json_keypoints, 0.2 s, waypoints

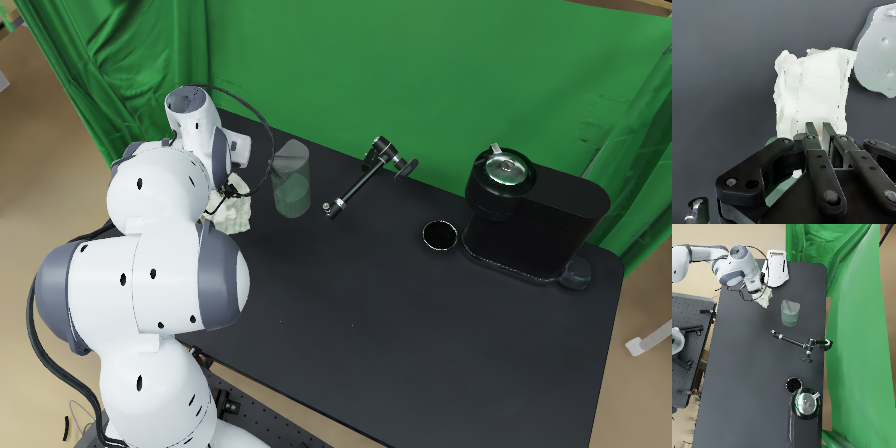R 480 331 226, 12 9 -99, 35 93 13, 8. Camera -11 -251 1203, 47 27 -84, 50 -87 0
{"arm": {"points": [465.2, 319.9, 344.4, 475.1, 317.7, 224.0, 484.7, 343.5, 227.5]}}

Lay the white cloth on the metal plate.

{"arm": {"points": [488.9, 406.9, 346.8, 501.0, 410.5, 227.0, 503.5, 430.2, 229.6]}}
